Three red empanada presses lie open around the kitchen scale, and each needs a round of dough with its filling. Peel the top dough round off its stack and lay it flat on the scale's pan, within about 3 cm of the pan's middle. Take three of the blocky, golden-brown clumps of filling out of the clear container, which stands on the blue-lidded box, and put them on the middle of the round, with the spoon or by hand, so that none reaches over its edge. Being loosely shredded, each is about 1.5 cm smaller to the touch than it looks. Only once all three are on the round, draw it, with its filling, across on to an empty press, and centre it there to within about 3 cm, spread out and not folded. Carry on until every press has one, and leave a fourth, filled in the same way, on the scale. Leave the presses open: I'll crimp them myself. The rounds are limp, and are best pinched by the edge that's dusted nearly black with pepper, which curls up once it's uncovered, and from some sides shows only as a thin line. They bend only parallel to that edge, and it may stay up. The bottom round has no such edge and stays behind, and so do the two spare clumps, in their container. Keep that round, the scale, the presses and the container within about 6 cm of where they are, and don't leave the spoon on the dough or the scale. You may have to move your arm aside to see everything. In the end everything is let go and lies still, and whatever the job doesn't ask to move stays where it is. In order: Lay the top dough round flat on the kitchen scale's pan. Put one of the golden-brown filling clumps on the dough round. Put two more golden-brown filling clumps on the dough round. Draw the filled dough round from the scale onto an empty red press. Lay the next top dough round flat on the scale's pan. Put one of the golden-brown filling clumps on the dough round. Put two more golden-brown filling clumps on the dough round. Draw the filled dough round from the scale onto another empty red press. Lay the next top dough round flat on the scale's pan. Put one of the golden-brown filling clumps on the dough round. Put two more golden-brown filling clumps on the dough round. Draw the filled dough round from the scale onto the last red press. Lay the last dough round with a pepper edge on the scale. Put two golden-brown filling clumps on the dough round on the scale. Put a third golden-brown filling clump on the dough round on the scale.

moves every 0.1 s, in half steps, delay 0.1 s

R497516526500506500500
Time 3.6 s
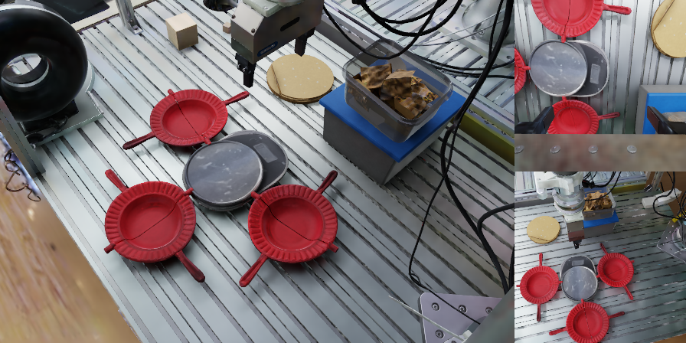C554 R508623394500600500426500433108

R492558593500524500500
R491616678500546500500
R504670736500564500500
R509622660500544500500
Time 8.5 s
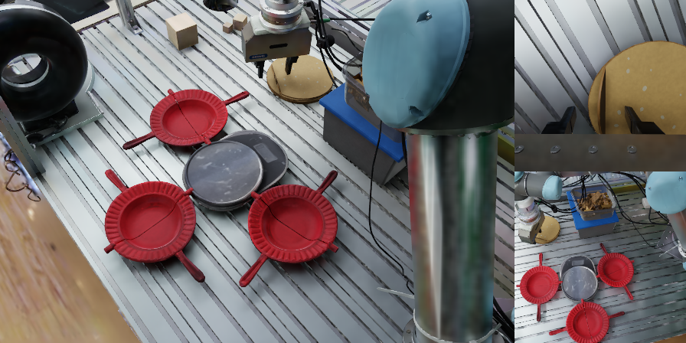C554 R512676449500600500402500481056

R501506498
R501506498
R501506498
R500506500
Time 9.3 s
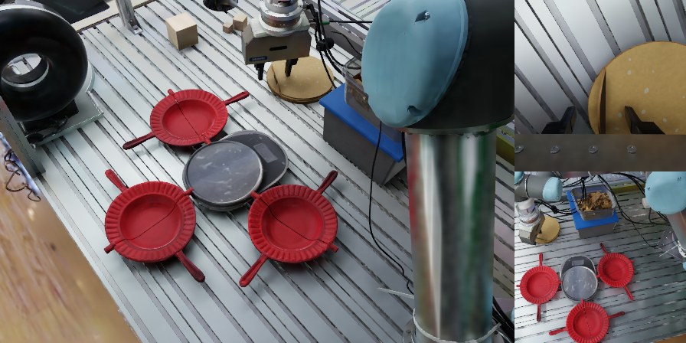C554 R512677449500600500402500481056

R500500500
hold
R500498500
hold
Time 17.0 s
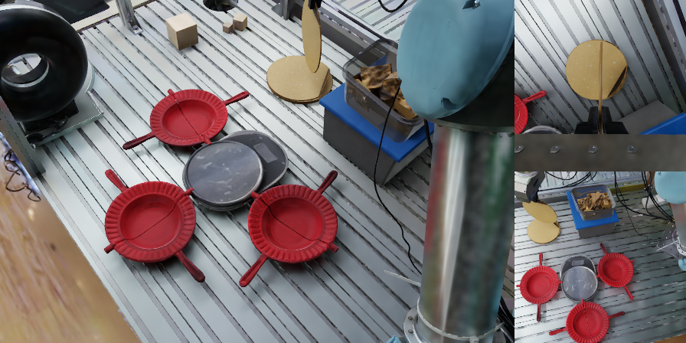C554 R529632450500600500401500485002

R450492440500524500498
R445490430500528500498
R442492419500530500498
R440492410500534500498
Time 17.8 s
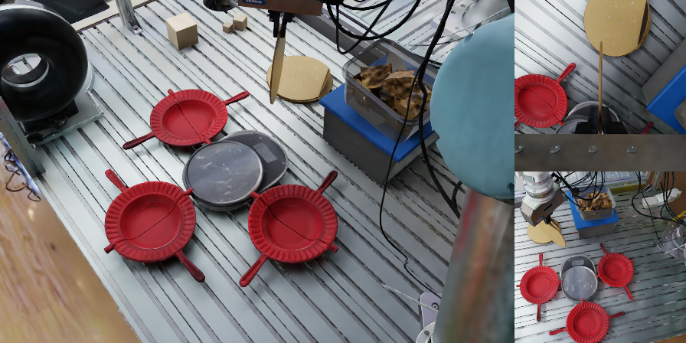C554 R510629421500600500403500524002

R452500382500542500498
R459502380500542500498
R464504379499542502498
R471508382499540502498
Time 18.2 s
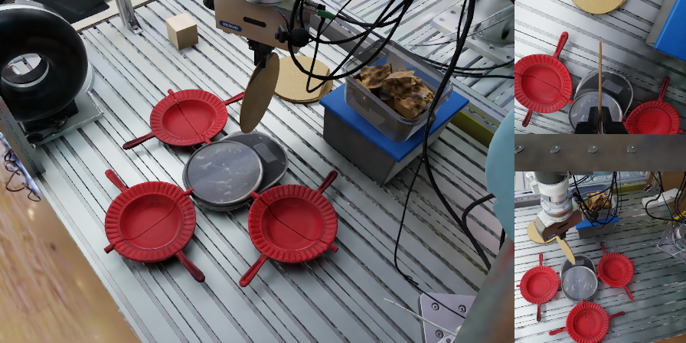C554 R502629399500600500413500549002

R476510385500540500498
R483510391500538500498
R488512397500536500498
R492512404500532500498
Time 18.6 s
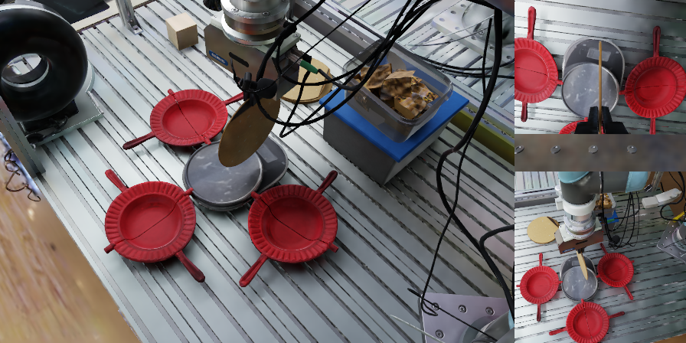C554 R498630378500600500428500570002

R496514412500530500498
R499512423500526500498
R502512436500522500498
R500510448500518500498
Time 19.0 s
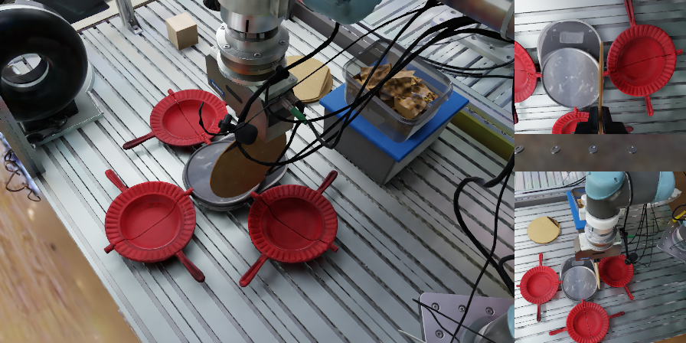C554 R497632363500600500443500582002

R500508463500514500498
R500506477500508500498
R499504489
R499502496
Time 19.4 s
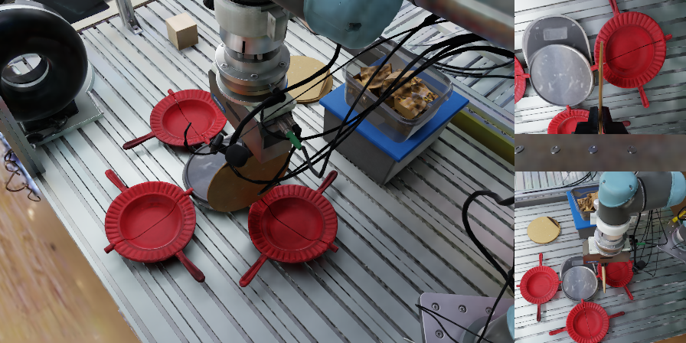C554 R498633357500600500449500586002

hold
hold
hold
hold
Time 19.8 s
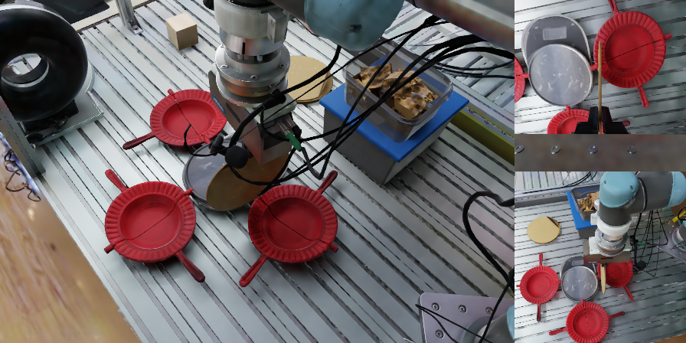C554 R498633356500600500450500586002

hold
hold
hold
hold
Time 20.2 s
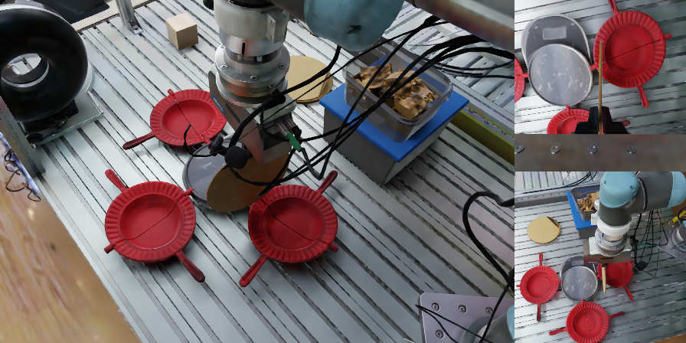C554 R498634356500600500449500586002

hold
hold
hold
hold
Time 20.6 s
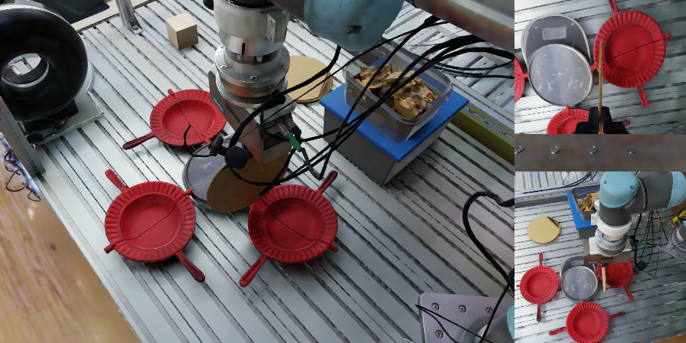C554 R498634356500600500449500586002

R495504511
R488508520
R487508523
R487508523
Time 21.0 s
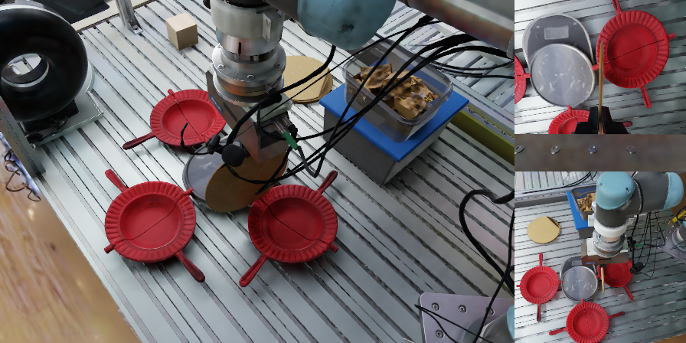C554 R496635358500600500449500586002

R486508527
R487508525
R487508525
R487508525
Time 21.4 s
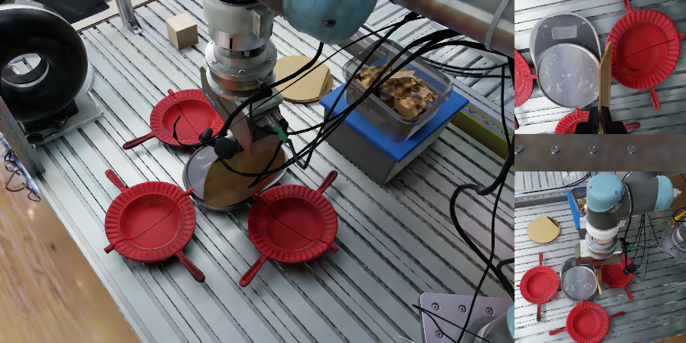C554 R494637362500600500449500586002

R487508525
R487508523
R487510525
R489510526
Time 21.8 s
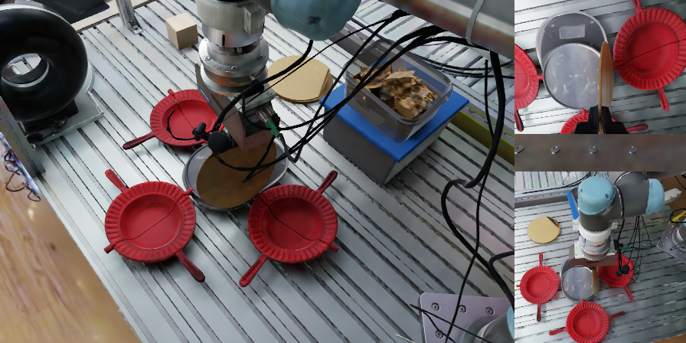C554 R491639366500600500449500586002

R489512524
R489514524
R488514521
R489514524
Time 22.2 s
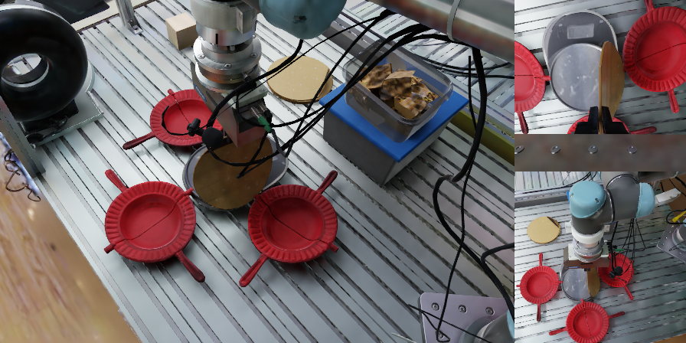C554 R489641370500600500449500586002

R489516524
R490516522
R490516520
R490516520
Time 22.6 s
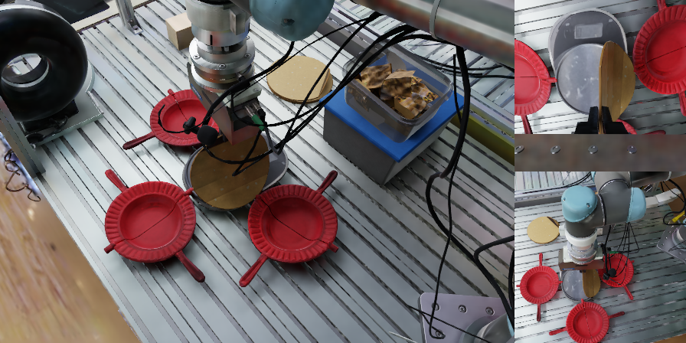C554 R487645374500600500449500586002

R490516520
R490518520
R490520522
R490518520
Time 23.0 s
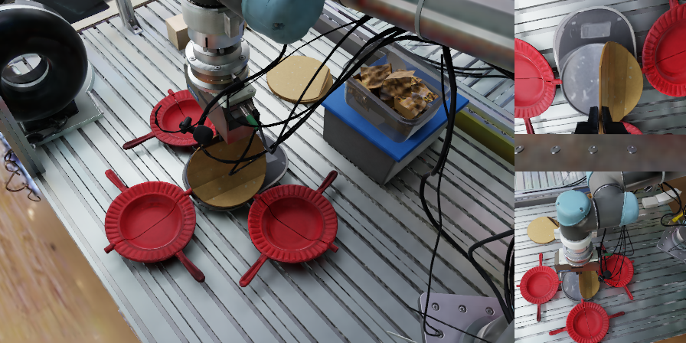C554 R485648377500600500449500586002

R491518518
R491520518
R493520519
R493520519
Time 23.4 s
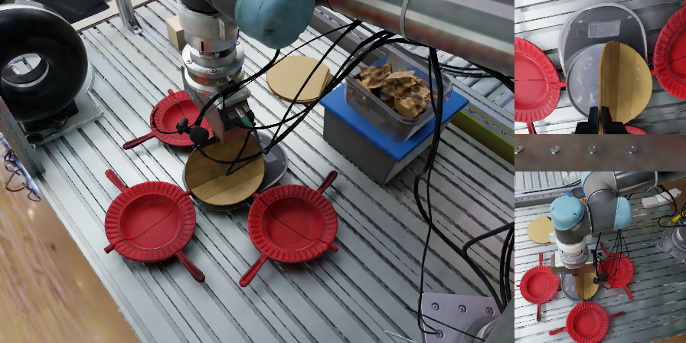C554 R483652380500600500449500586002

R493520519
R491520518
R493522517
R493522517
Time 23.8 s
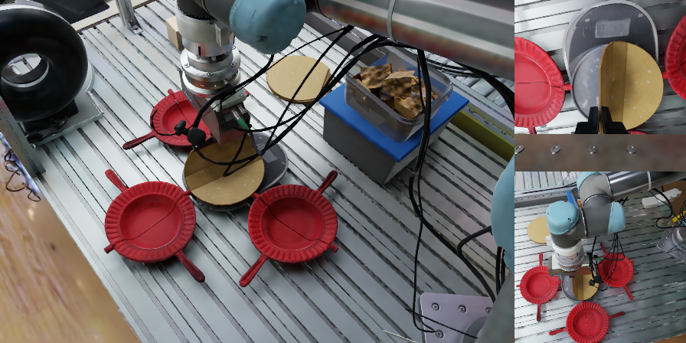C554 R482656382500600500449500586002

R493522517
R494524515
R493524517
R494522515
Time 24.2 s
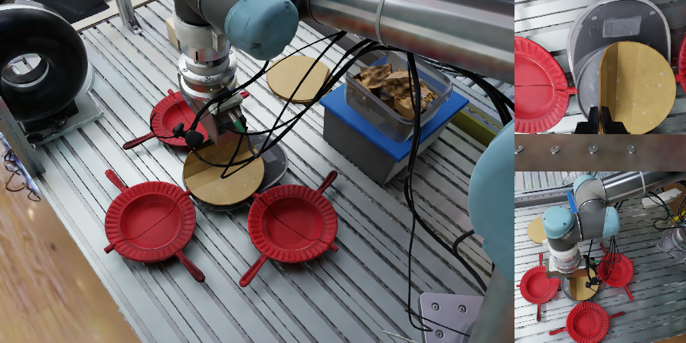C554 R480660385500600500449500586002

R494524515
R494524515
R496524515
R496522513
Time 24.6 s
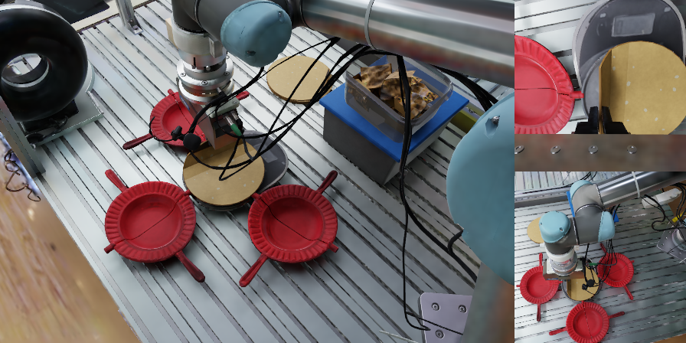C554 R479665387500600500449500586002

R496524513
R494526513
R494526513
R498516508498500499528
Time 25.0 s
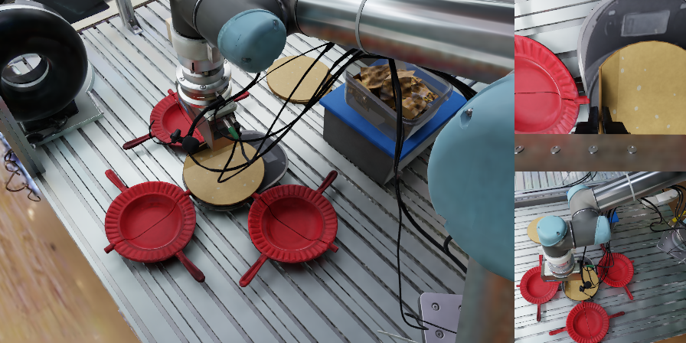C554 R478669389500600500449500586002

R501506504498500499528
R501500502500500500518
hold
hold
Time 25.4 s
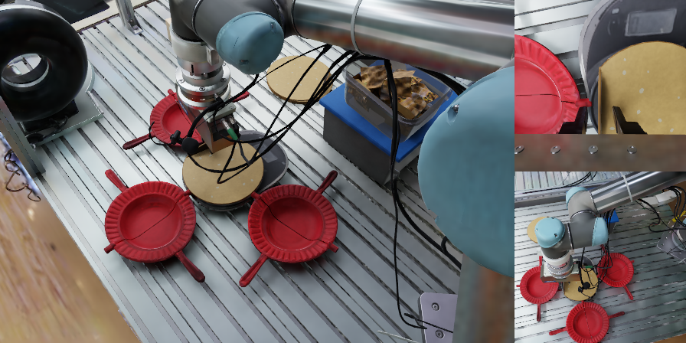C554 R477671390500600500449500586028

hold
hold
R504464501
R506432502
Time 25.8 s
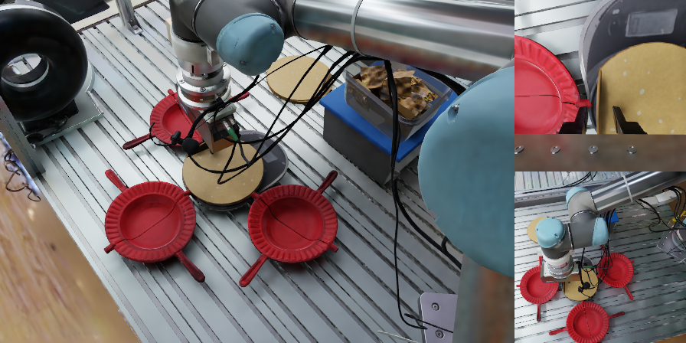C554 R478670390500600500449500586028

R530410504500512500533
R550414506500524500533
R573418506500536500519
R579422506500536500500
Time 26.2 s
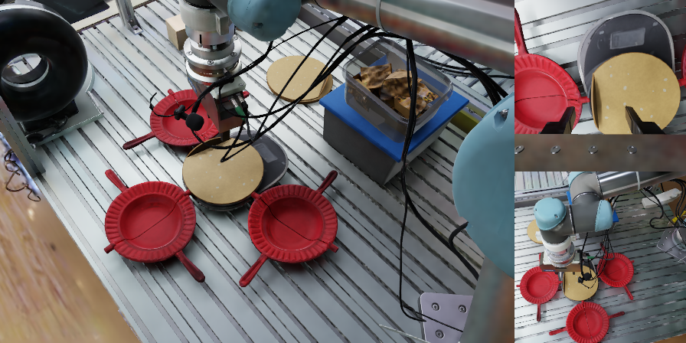C554 R484655391500600500458500591059

R588426506500538500500
R588430506500538500500
R588430506500538500500
R586430506500538500500
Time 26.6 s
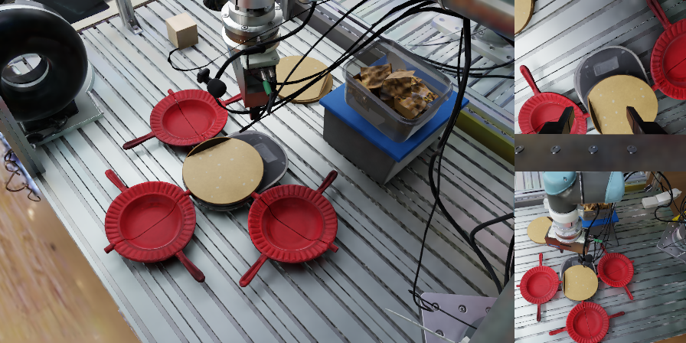C554 R500642392500600500481500598060

R587428508500538500500
R585426508500538500500
R555454505500524500500
R522480502500510500500
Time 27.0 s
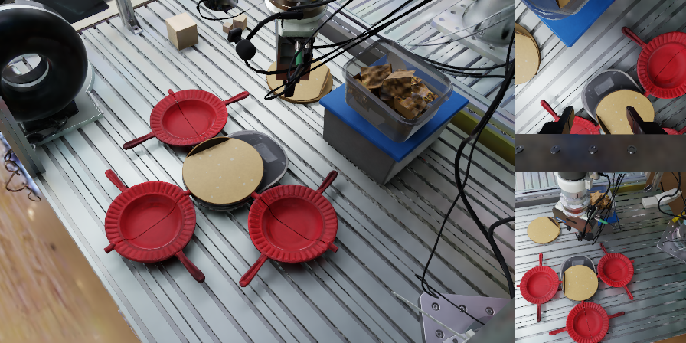C554 R515629393500600500504500600060

hold
hold
R529500508500510500500
R601496525500538500500
R688494533500574500500
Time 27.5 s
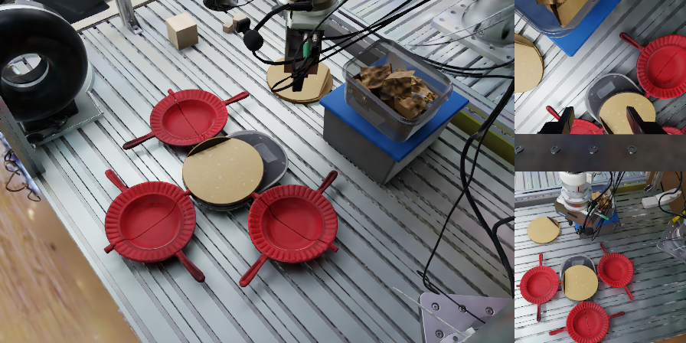C554 R520627394500600500511500599060

R738494524500594500500
R726498504500592500500
R656502492500564500500
R571502491500530500500
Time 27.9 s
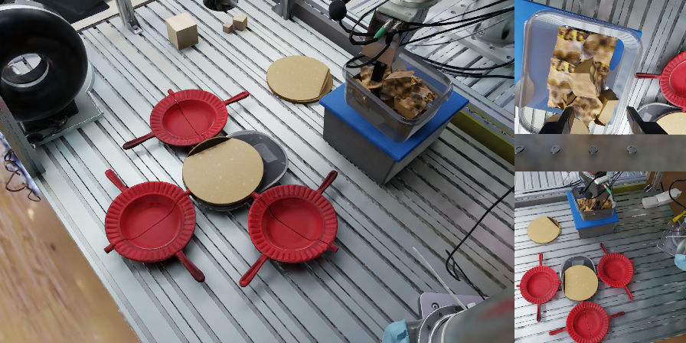C554 R559626398500600500560500580060

R516502496500508500500
hold
hold
hold
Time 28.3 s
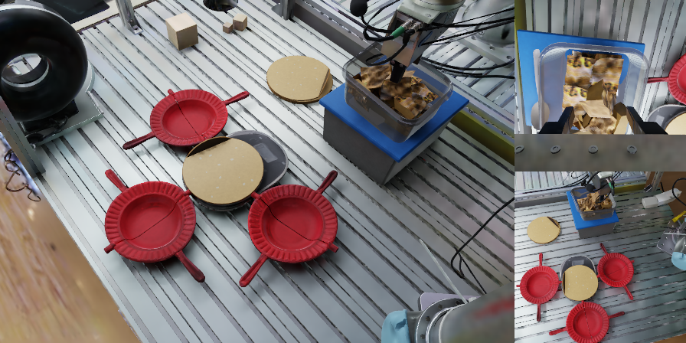C554 R564626397500600500567500574060

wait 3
R500502500
R500504500
R500506500
R500506500
R500506500
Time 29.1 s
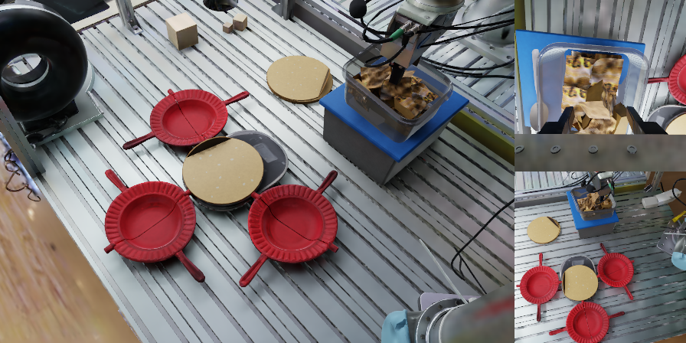C554 R564627397500600500567500574060

R500504500
R500504500
R500504500
R500506500
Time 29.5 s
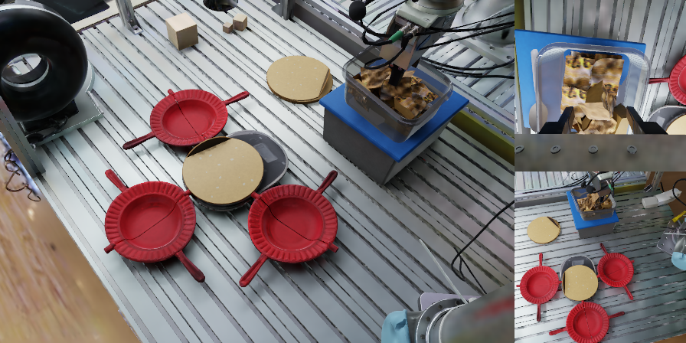C554 R564628397500600500567500574060

R500506500
R500506500
R500506500
R500506500
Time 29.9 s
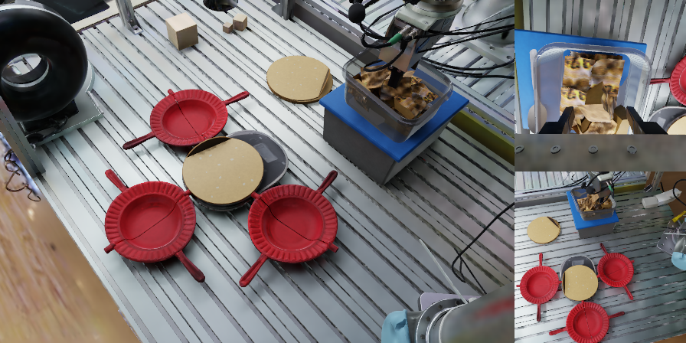C554 R564629397500600500567500574060

R500506500
R500504500
R500504500
R500504500
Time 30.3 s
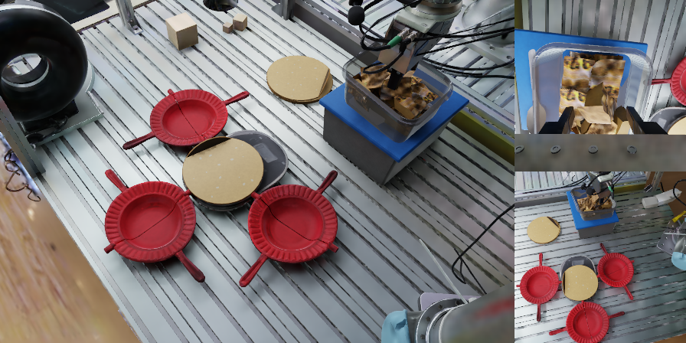C554 R564630397500600500567500574060

R500506500
R500506500
R500506500
R500506500
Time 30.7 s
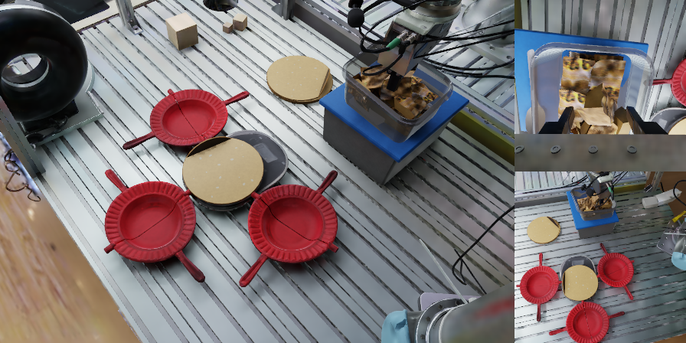C554 R564631397500600500567500574060

R500504500
R500504500
R500504500
R500506500
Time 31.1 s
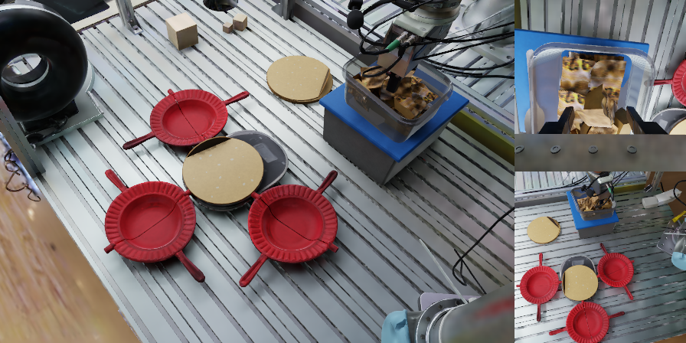C554 R564632397500600500567500574060

R500506500
R500506500
R500506500
R500506500
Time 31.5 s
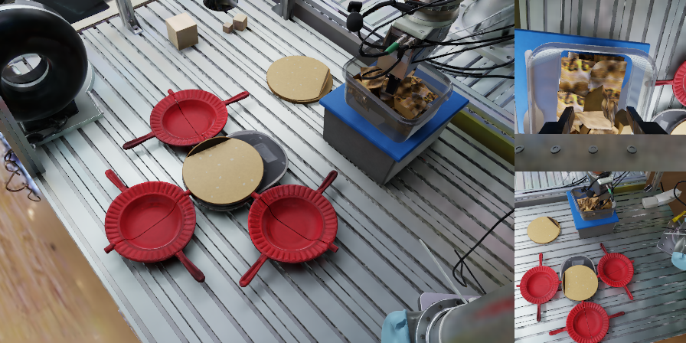C554 R564633397500600500567500574060

R500506500
R500506500
R500506500
R500506500
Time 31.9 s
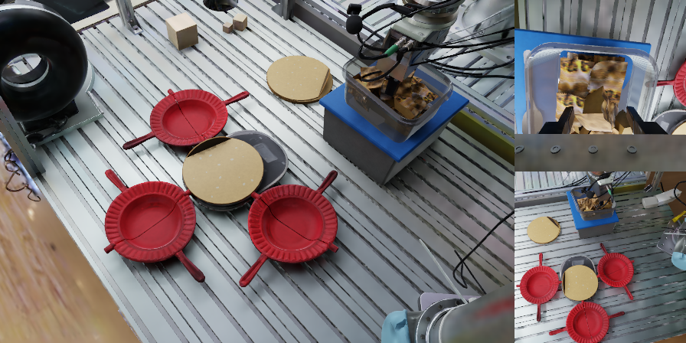C554 R564634397500600500567500574060

R500506500
R500506500
R500506500
hold
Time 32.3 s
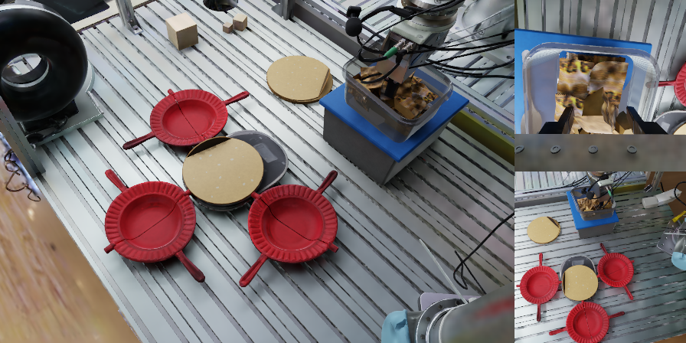C554 R564635397500600500567500574060

hold
hold
hold
R500500500500500500460
R500500500500500500460
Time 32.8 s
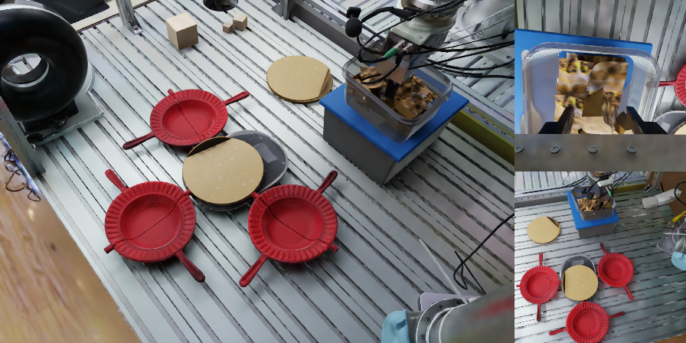C554 R564635397500600500567500574053

R500500500500500500460
R500500500500500500466
R500500500500500500470
R500500500500500500471
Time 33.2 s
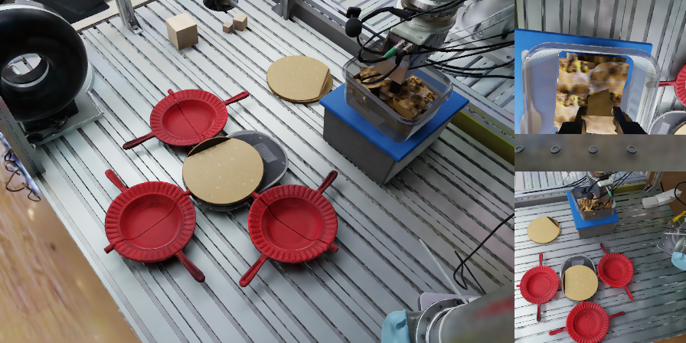C554 R564635397500600500567500574028

R500500500500500500472
R500500500500500500472
R494466498500498500490
R487434496500496500490
R457412490500482500490
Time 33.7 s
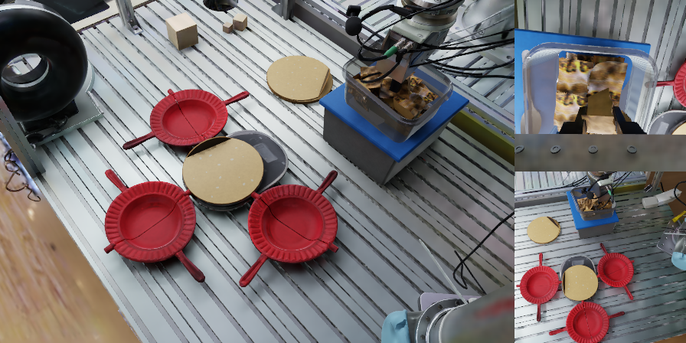C554 R564632397500600500566500575027

R434418483500468500490
R417422478500460500490
R415424476500460500490
R446452485500476500490
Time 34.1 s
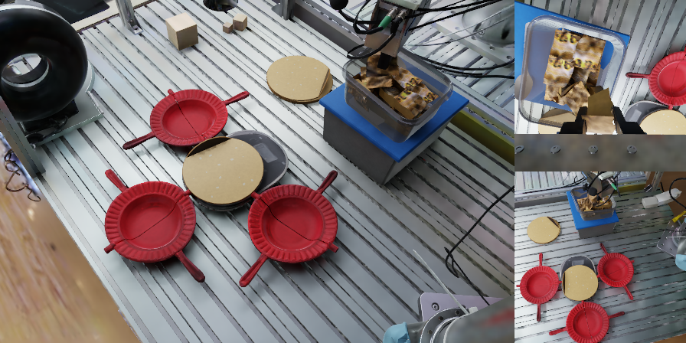C554 R552617394500600500551500586027

R477480493500490500490
hold
hold
R484510504500492500490
R435540509500472500490
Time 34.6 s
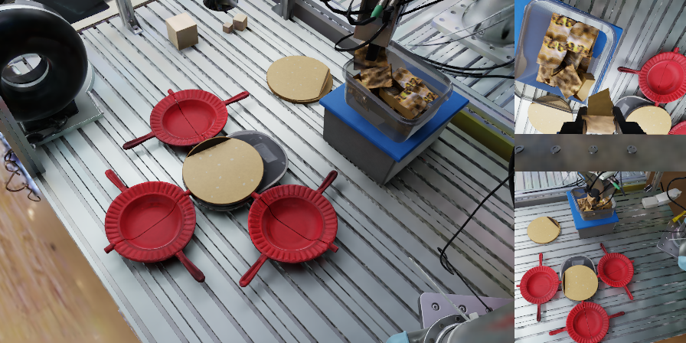C554 R546613392500600500544500590027

R365582507500442500490
R303622492500418500490
R267648463500404500490
R260660430500402500490
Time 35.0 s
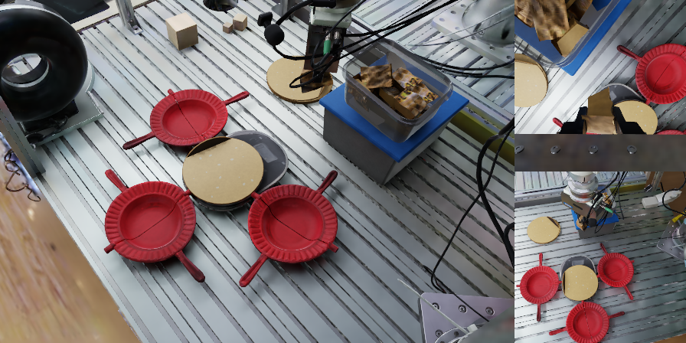C554 R520629392500600500507500600027

R280652404500408500490
R323628398500424500490
R389584423500452500490
R452538464500478500490
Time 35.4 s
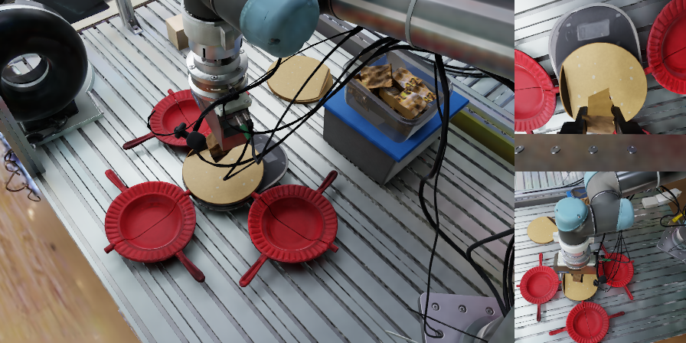C554 R483655376500600500455500589027

R490510491
hold
hold
hold
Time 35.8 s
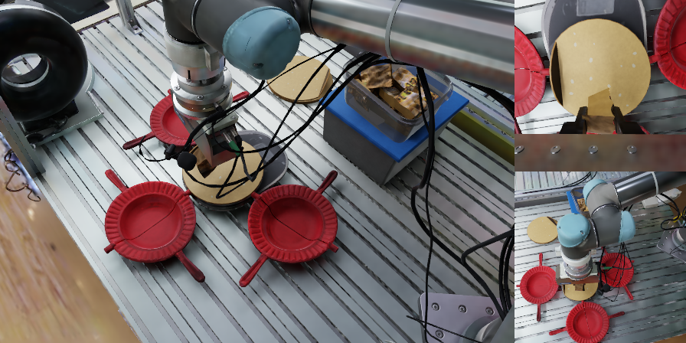C554 R479658373500600500449500586027

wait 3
R501510502
R501522502
R501522502
R500524500
R500528500
